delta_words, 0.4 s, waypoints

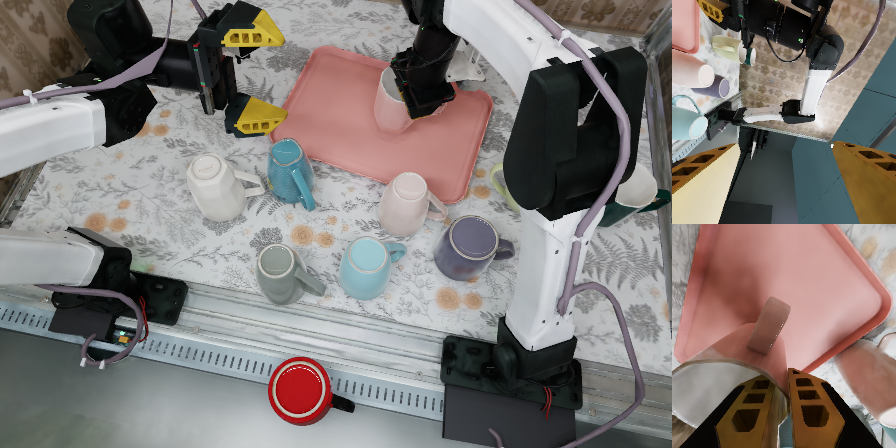R 125 591 476, -5 100 7, 33 8 -94, 5. L -71 408 370, 98 -1 -19, 5 -96 28, 91. Camera 701, 0 91 41, 100 0 0

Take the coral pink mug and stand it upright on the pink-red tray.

R right 7 down 17 near 21 tipnear 5 cw 1 tipright 3 close 5 L right 0 open 1
